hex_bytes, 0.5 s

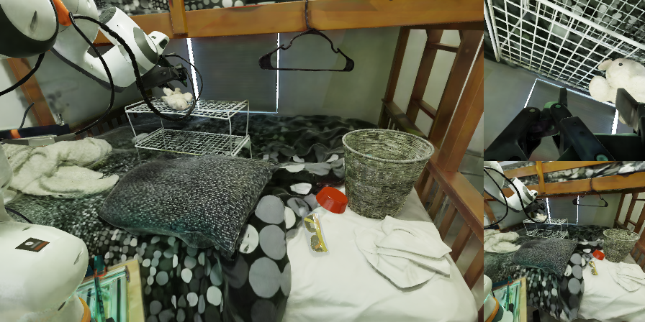R -259 180 965, 28 68 67, -95 28 12, 54. Camera 669, -3 48 87, 100 6 0

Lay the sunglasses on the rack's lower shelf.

9F65727C48D58B5AF0656
